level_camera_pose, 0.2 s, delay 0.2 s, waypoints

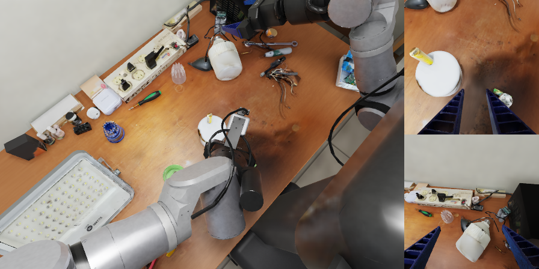R 86 476 499, -69 56 46, 57 2 82, 103. L 83 638 201, 21 78 59, 95 -1 -32, 37. Camera 720, 0 94 34, 100 0 0
R522619375431556546557502582103 L521659300521578559595499468037

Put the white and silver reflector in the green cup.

L528661296514593533592500461037
